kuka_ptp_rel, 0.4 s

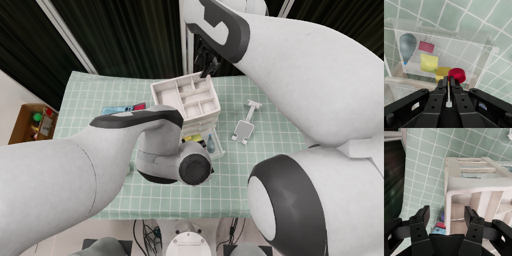R joints 9 22 3 -93 17 111 31, 629 -61 267, -10 27 -96, -95 -32 1, 52. L joints -3 4 -33 -149 65 158 12, 386 -23 112, 42 8 -91, -43 89 -12, 3. Camera 166 -40 848, 38 0 -93, 3 -100 1

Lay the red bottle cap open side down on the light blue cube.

R: PTP_REL {A1 -4.16, A2 -0.44, A3 -0.40, A4 3.94, A5 7.25, A6 -11.89, A7 3.23}
R: GRIP(64.8)
L: PTP_REL {A1 -14.92, A2 -9.47, A3 13.46, A4 -8.17, A5 -46.29, A6 10.49, A7 31.51}
L: GRIP(0.0)
